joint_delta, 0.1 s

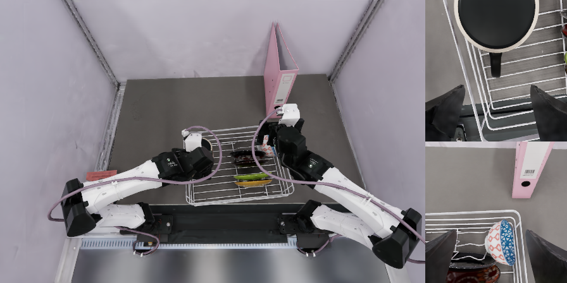R joints 42 52 43 -9 37 13, 288 -172 261, 96 7 -27, 6 -100 -4, 88. L joints -62 69 56 -51 -30 -49, 177 107 161, 62 -10 -78, -11 -99 4, 86. Camera -154 16 964, 48 3 -88, 0 -100 -3

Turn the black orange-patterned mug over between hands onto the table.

L520504469549518522459
